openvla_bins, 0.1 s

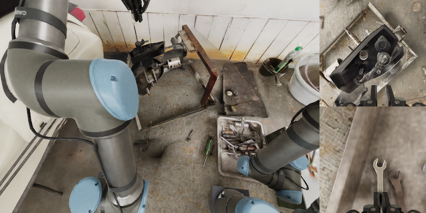R 535 371 808, -8 50 86, -13 -86 49, 7. L -92 -384 586, 6 49 87, -91 -33 25, 14. Camera 943, -6 -49 -87

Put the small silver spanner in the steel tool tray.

128 128 129 128 128 128 1 128 128 128 128 128 128 40
